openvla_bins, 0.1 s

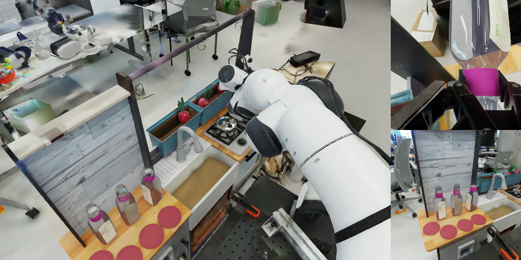R 268 -192 1227, 46 4 89, 58 75 -33, 40. Camera 919, 0 -71 -71

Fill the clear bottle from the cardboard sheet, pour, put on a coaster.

128 128 128 128 127 129 1
